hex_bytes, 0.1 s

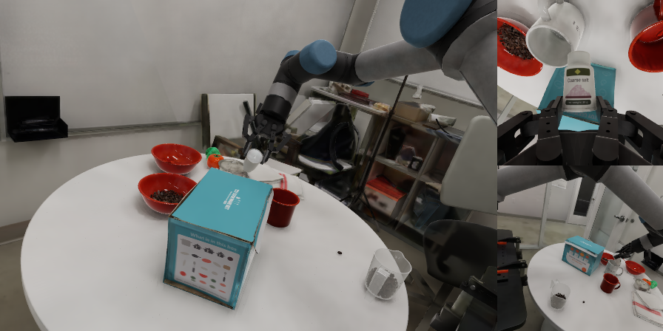R 89 316 800, -23 79 -57, 97 20 -12, 39. Camera 506, 9 40 91, 98 -22 0

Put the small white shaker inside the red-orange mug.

7F18B37E185079B943FF0
